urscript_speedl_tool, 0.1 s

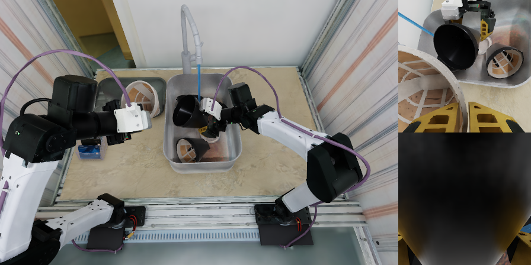R 10 667 433, -81 54 21, 15 -16 98, 76. L -162 480 309, 55 67 50, 18 49 -85, 3. Camera 849, -1 87 49, 100 1 0

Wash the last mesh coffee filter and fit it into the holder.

speedl(in_tool([0.105, 0.004, -0.010, -0.14, 0.48, -0.12]), a=5) # right
rq_move(157) # right
speedl(in_tool([0.060, -0.014, 0.016, -0.22, -0.01, 0.07]), a=5) # left
rq_move(255) # left
